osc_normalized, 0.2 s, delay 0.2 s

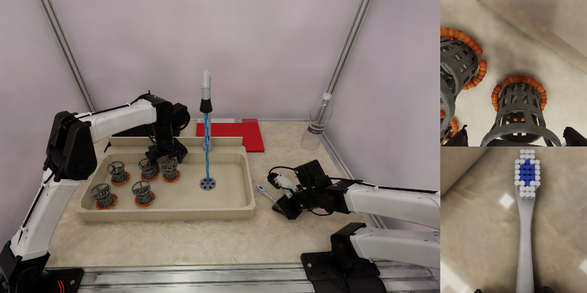R 195 -280 14, 43 37 -83, 64 -77 -1, 37. L 345 100 72, -2 1 -100, 51 -86 -2, 78. Camera -199 -35 638, 75 -7 -66, -7 -100 2

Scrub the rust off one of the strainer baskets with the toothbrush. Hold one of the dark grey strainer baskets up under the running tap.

[0.007, -0.016, 0.003, 0.025, -0.051, -0.031, 0.20, 0.005, -0.007, 0.017, -0.016, -0.017, 0.000, -0.71]
